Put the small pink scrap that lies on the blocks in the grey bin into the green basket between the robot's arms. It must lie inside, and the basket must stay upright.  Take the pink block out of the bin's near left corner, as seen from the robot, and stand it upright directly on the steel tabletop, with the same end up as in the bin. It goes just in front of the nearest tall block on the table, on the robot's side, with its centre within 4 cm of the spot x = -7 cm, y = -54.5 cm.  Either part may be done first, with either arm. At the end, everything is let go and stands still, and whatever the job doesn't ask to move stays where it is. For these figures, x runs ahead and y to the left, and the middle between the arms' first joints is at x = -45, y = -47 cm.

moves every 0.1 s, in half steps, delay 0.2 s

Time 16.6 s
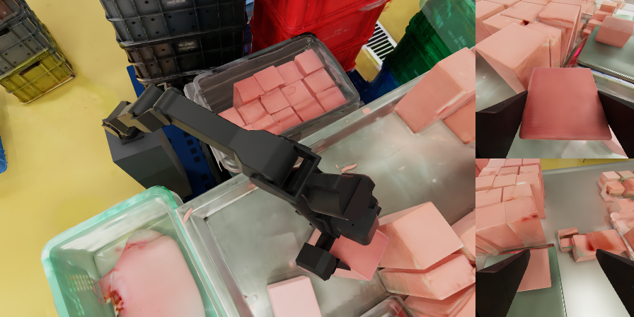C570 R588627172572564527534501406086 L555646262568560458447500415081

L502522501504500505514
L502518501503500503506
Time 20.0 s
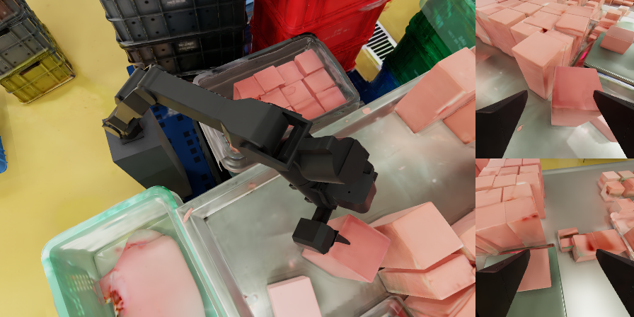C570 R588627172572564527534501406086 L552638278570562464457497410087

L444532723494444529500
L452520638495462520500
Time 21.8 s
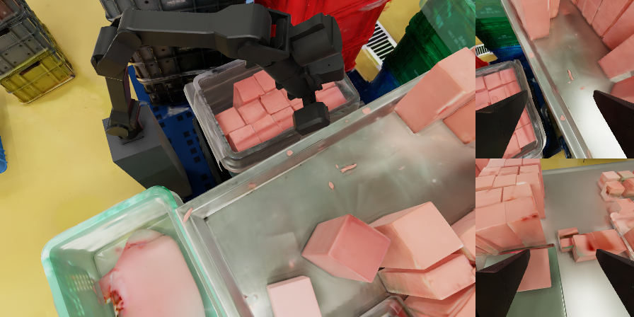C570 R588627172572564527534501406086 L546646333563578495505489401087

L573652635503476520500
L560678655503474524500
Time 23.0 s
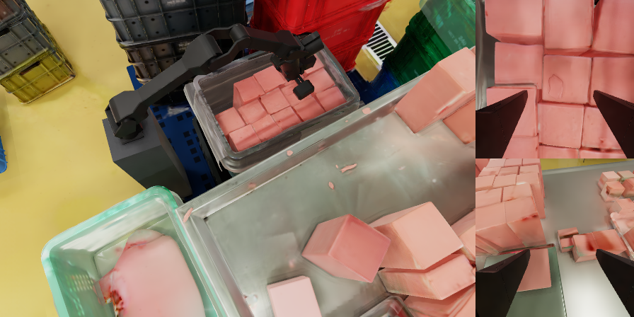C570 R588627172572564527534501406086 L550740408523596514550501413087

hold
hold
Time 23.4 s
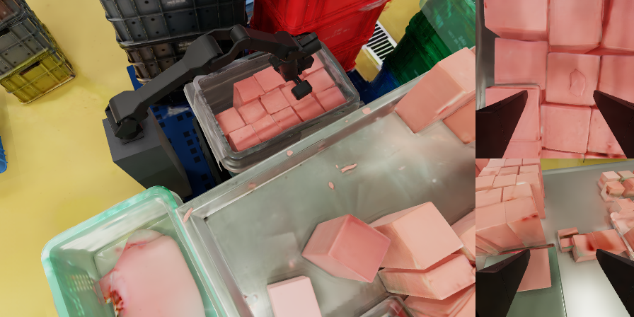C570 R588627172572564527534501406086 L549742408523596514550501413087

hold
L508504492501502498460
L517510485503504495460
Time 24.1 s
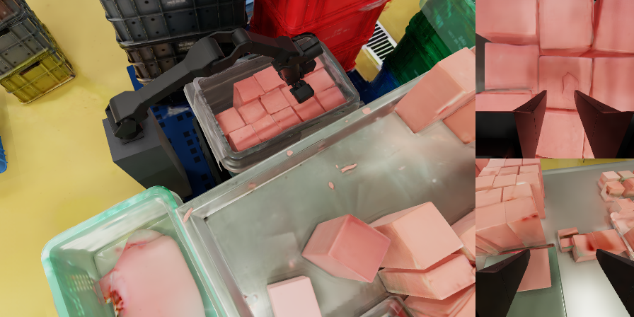C570 R588627172572564527534501406086 L552744406526595515548501412043

L513506486
L505516495
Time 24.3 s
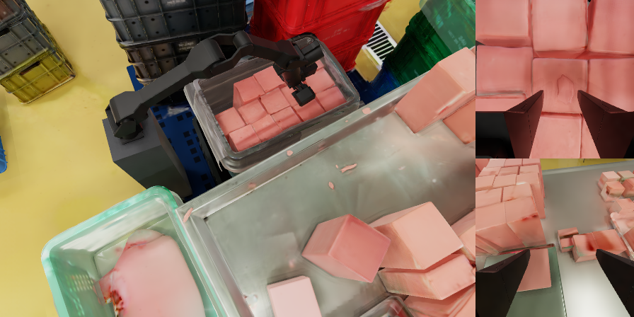C570 R588627172572564527534501406086 L554745404528595515546501411045

L501520502
L499524502
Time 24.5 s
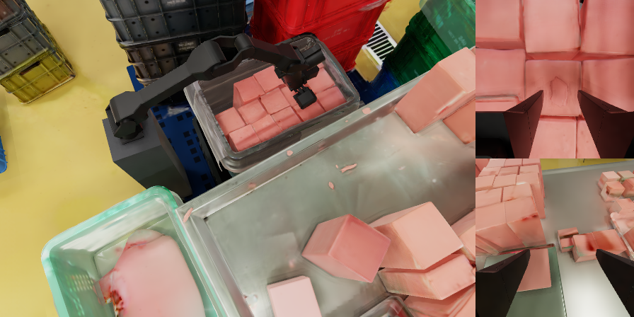C570 R588627172572564527534501406086 L555746403530594516545500411045

L500518500
L502508501
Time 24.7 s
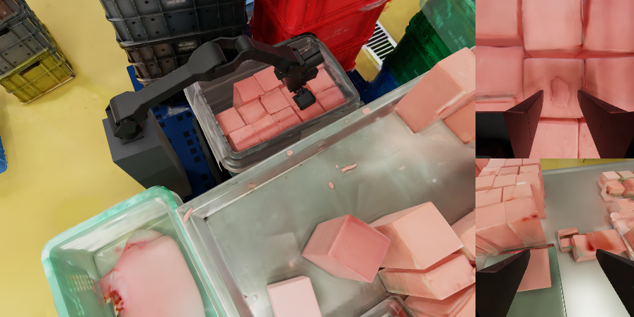C570 R588627172572564527534501406086 L555748403530594516546500411045

L500512500
L500514500
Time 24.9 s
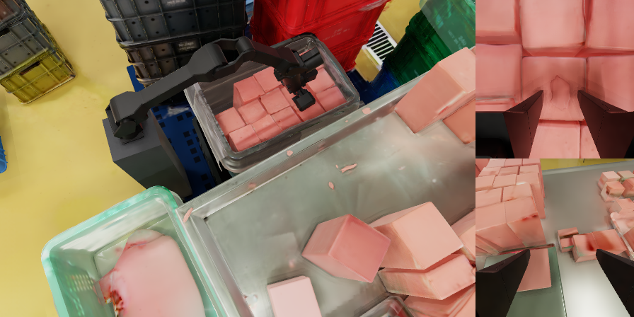C570 R588627172572564527534501406086 L555750403530594516546500411045

L498518501
L498512501
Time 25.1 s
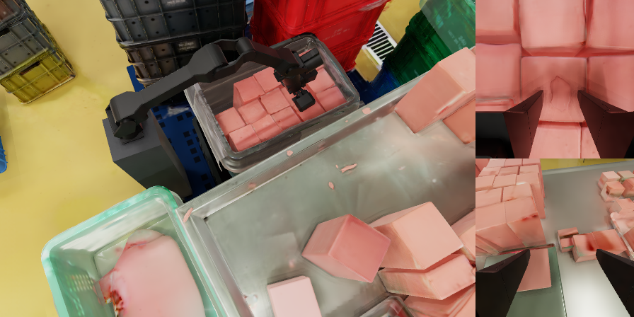C570 R588627172572564527534501406086 L555750403530594516546500411045

L498508499
L494510500501500502460
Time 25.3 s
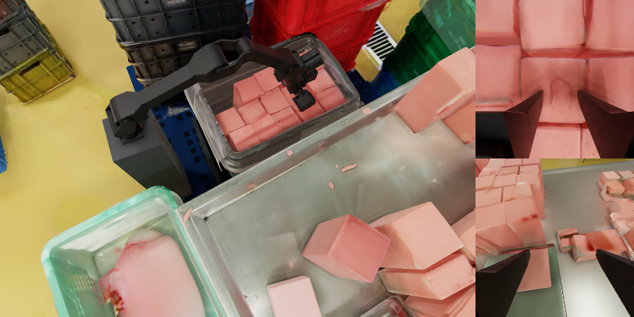C570 R588627172572564527534501406086 L556750403530594516546500411045

L496508499501500502460
L494510502501500502469
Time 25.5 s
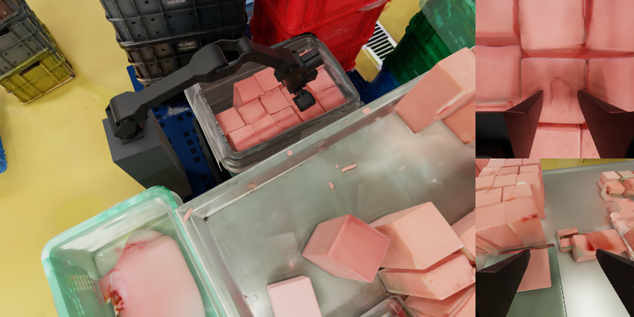C570 R588627172572564527534501406086 L556750402531594515545500411038

L494510502501500502475
L493508504501498502475
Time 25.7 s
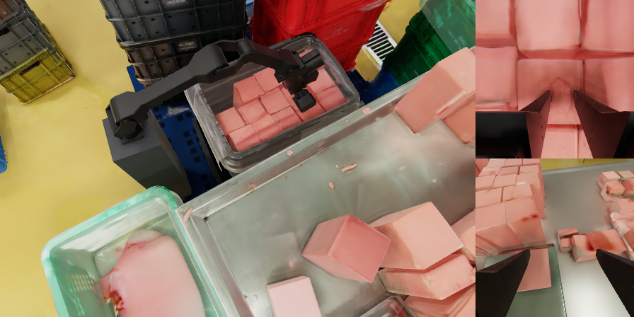C570 R588627172572564527534501406086 L556750402531594516545500411026

L493510504499498502476
L494498502
L496484501
L492480502
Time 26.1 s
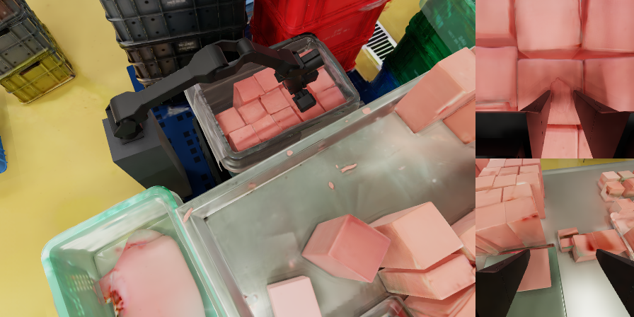C570 R588627171572564527534501406086 L556750402531594515545500411026

L498470501
L498480501
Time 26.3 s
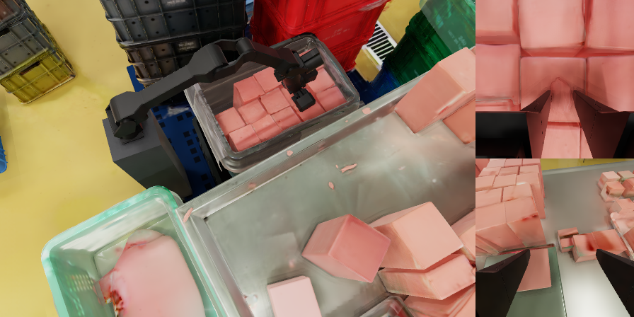C570 R588627171572564527534501406086 L555750403530594515546500411026

L500492500
hold
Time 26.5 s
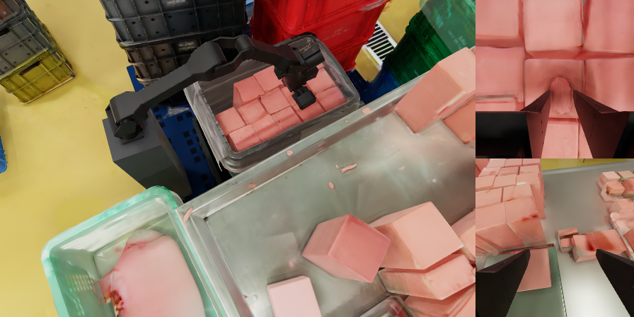C570 R588627171572564527534501406086 L555747403530594516546500411026

hold
hold
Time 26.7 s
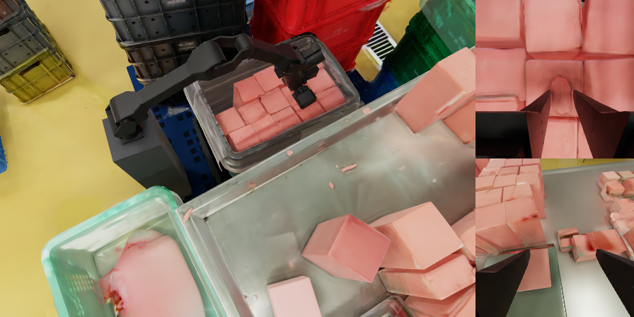C570 R588627171572564527534501406086 L555746403530594516546500411026

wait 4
L500490492
L503460472498502501490
L502424441495504504490
L495390414493504504490
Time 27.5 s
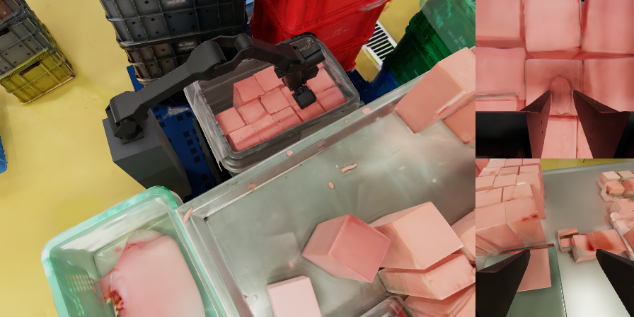C570 R588627171572564527534501406086 L555745402529594515546500411026

L482366393491504507490
L463354377490506509490
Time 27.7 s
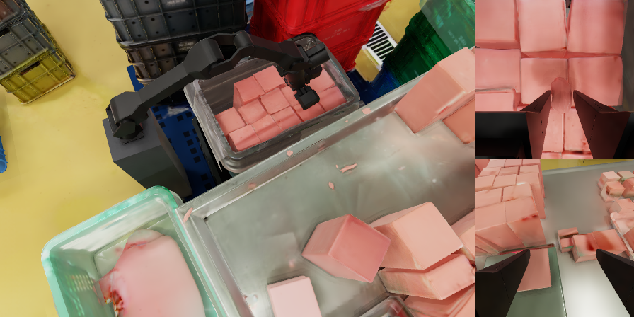C570 R588627171572564527534501406086 L555736396528595514545499410026

L441348373490504509490
L423352374490504509490
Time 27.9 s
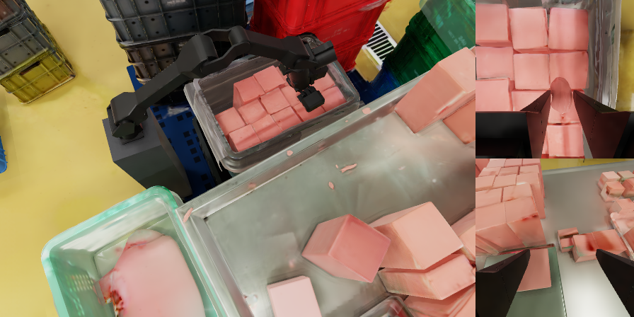C570 R588627171572564527534501406086 L554722385526596510543498410026

L411366382492504508490
L405384398494504510490
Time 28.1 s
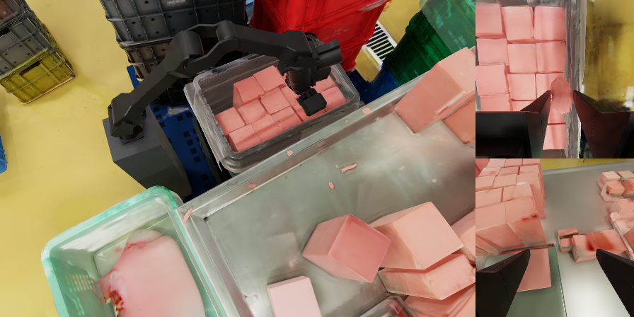C570 R588627172572564527534501406086 L548706372524597507542496409026

L410408417494504508490
L426434442496502507490
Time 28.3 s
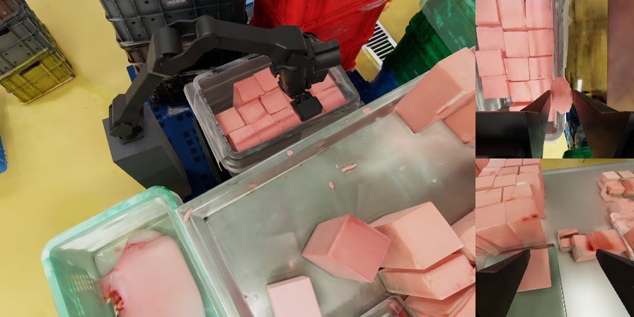C570 R588627172572564527534501406086 L540692361521598504541495409026

L452462468
L478486488
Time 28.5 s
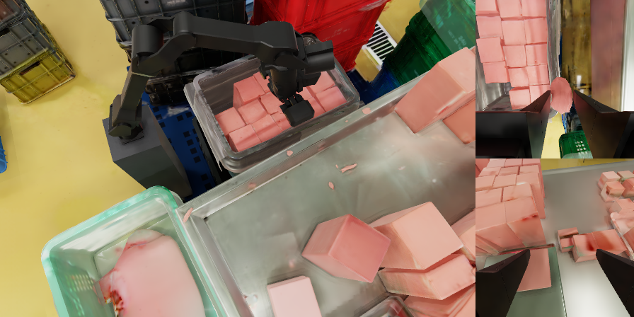C570 R588627172572564527534501406086 L531683353518598502540495408026

L495498497
hold
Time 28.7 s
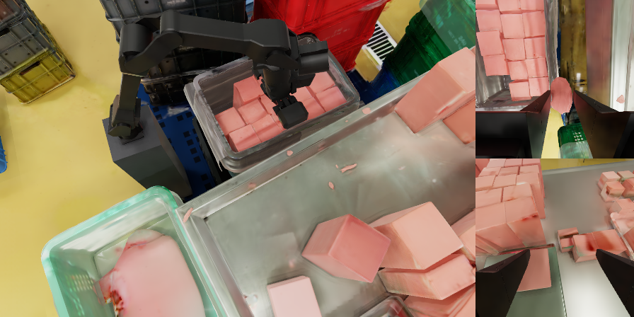C570 R588627172572564527534501406086 L528679350517599502540495408026

hold
hold
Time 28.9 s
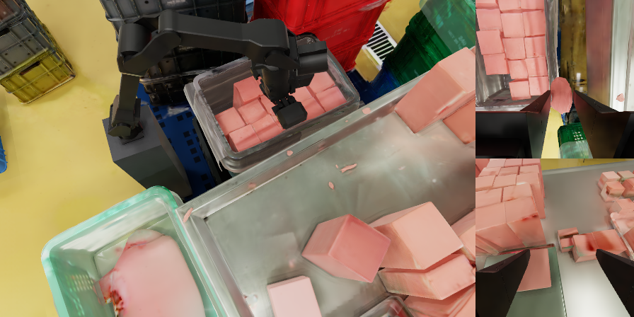C570 R588627172572564527534501406086 L527679350517599502540495408026

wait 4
L500500492500504500490
L501502475500508500490
L500502442500518500490
L497502409501526502490
L490500384501534502490
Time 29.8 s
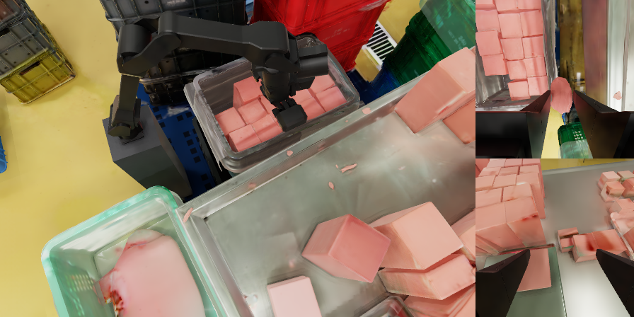C570 R588627172572564527534501406086 L527679347517599501536495407026

L482500362500540500490
L467502345501546502490
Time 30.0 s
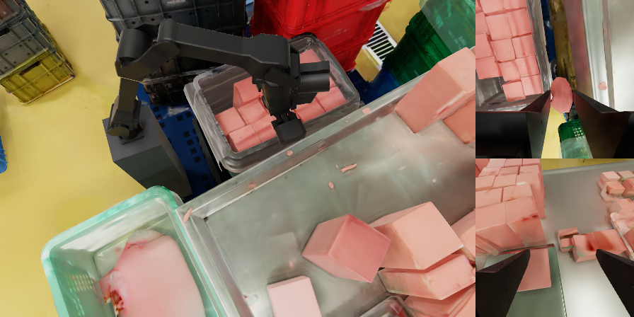C570 R588627172572564527534501406086 L527679337517599500527495404026

L450502331501550502490
L434500325501554502490
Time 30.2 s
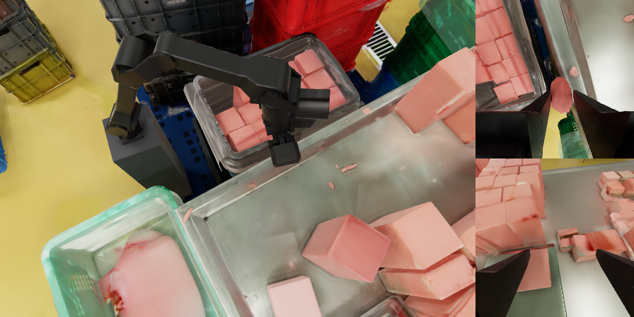C570 R588627172572564527534501406086 L525679323516599497513495401026

L413500323501556502490
L394502328502558501490
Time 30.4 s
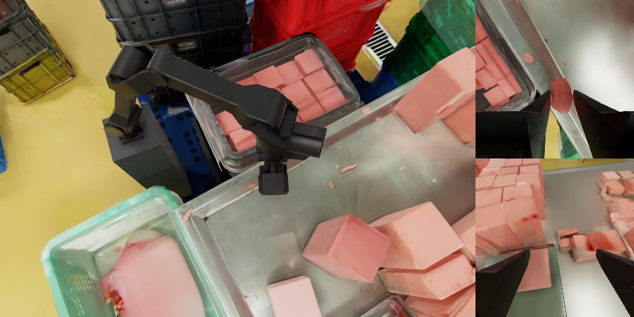C570 R588627172572564527534501406086 L520679306515599495495496400026

L375500336502560499490
L360502350502560499490
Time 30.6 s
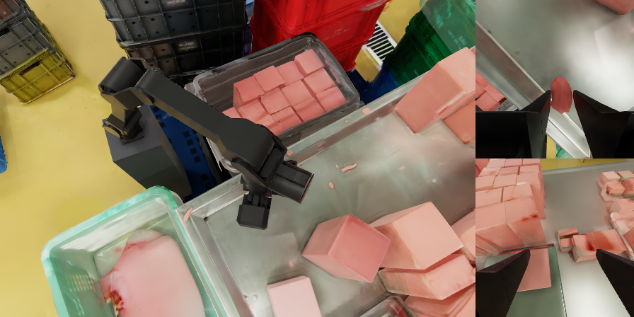C570 R588627172572564527534501406086 L511679289514599492475496403026

L350502366502558501490
L345502386502554501490
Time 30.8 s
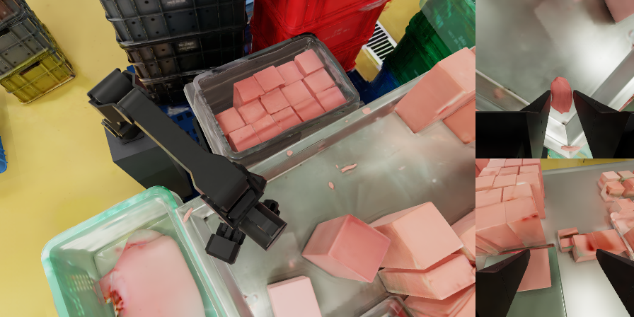C570 R588627172572564527534501406086 L498679272512599490455496411026

L344500405500552500490
L350502426500548500490
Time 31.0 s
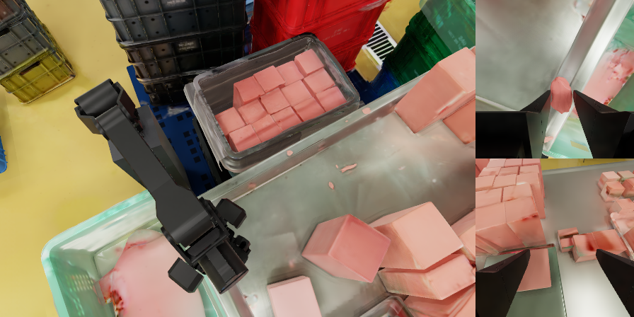C570 R588627172572564527534501406086 L483679260509599489439497421026

L361502443502544499490
L378500459502536499490
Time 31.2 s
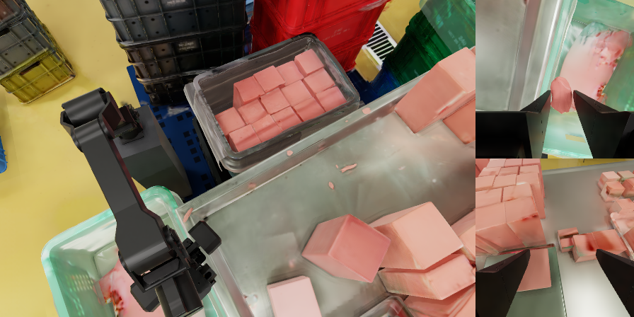C570 R588627172572564527534501406086 L468679251507599487426497433026

L399500472500530500490
L427502485502522499490
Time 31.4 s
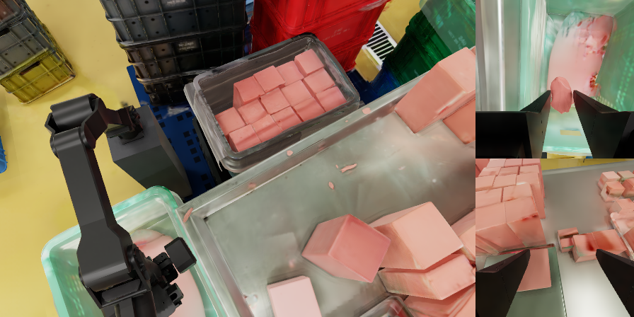C570 R588627172572564527534501406086 L454679245505599487417497445026

L459504493502512501490
L484500496
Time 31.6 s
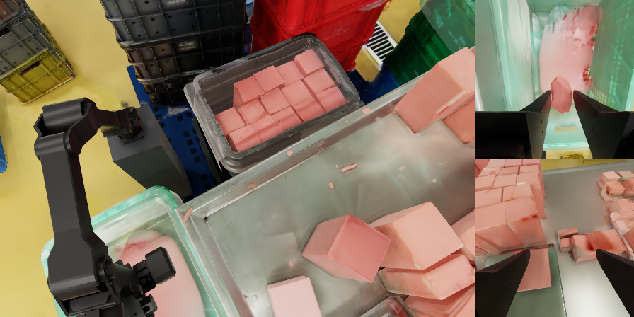C570 R588627172572564527534501406086 L445679243504599486412497453026

hold
hold
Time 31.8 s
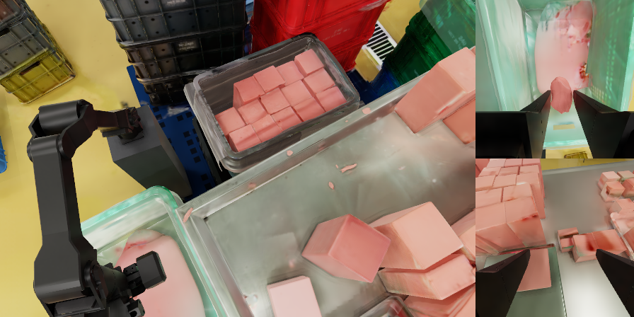C570 R588627172572564527534501406086 L442679242504599487410497456026

hold
hold
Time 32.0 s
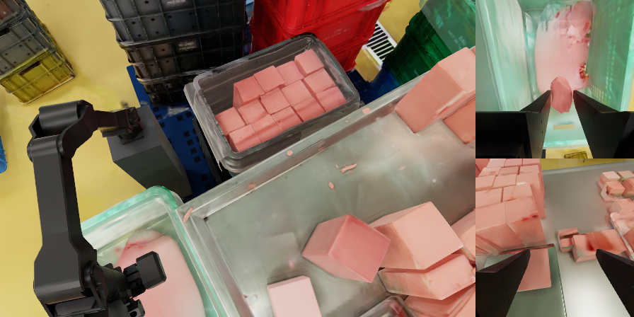C570 R588627172572564527534501406086 L442679242503599487410497456026

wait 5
L499510496
L500534484
L500570471500502500490
L499604461
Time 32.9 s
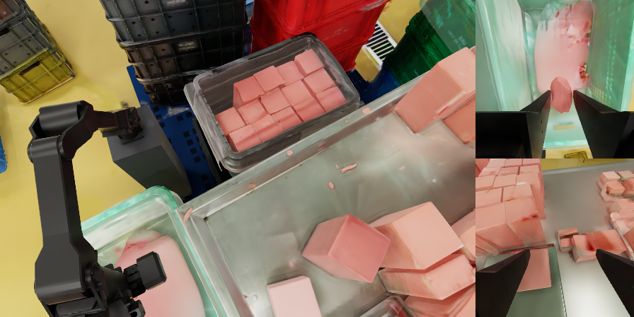C570 R588627172572564527534501406086 L442681242503599487410497456026

L495630460500504500490
L492648465
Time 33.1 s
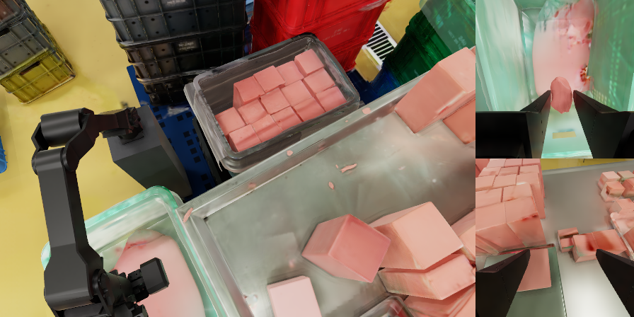C570 R588627172572564527534501406086 L442689238503599487410497457026

L490658474500504500490
L487660485
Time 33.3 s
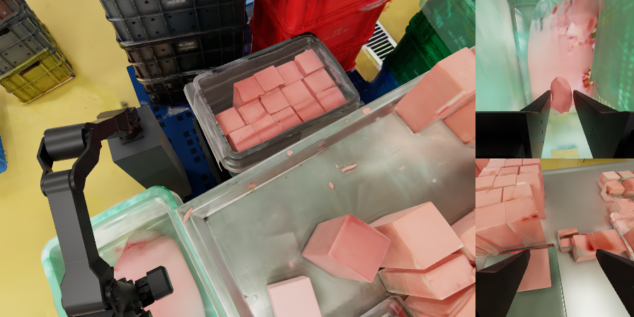C570 R588627172572564527534501406086 L441702235503599487409497458026

L487654497500504500490
L486638508
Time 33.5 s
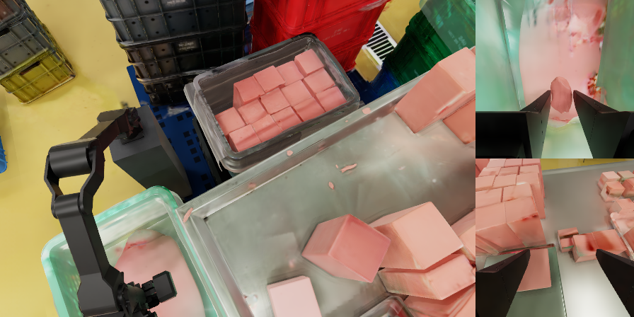C570 R588627172572564527534501406086 L440719233503599487409497459026

L487616514500504500490
L490586515
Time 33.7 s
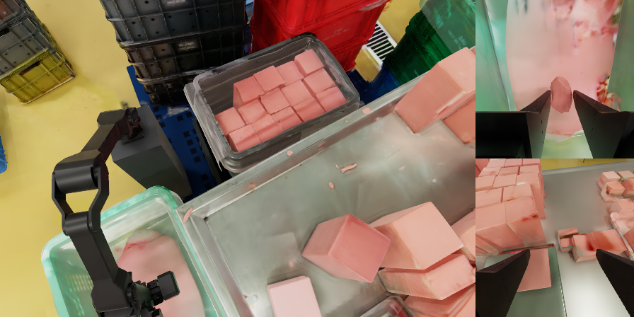C570 R588627172572564527534501406086 L439734233503599487408497460026

L493552512
L497520505
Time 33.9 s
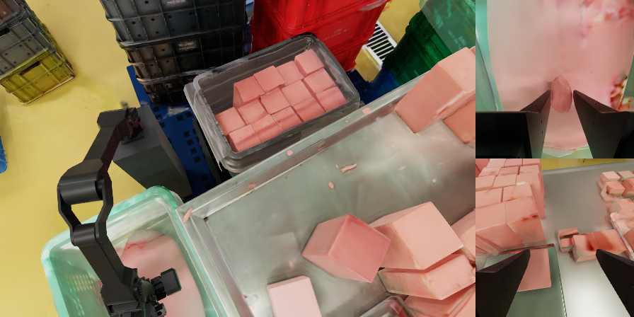C570 R588627172572564527534501406086 L438744235503599487408497461026

hold
hold
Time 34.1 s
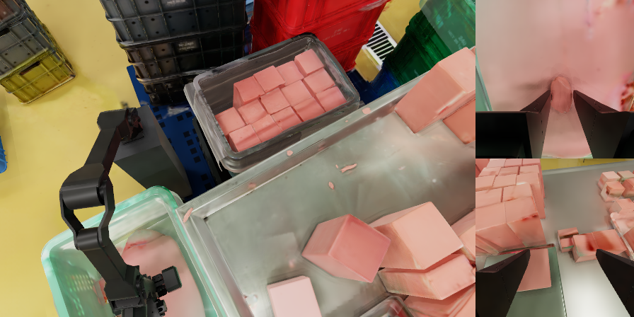C570 R588627172572564527534501406086 L437749236502599487408497461026

hold
hold
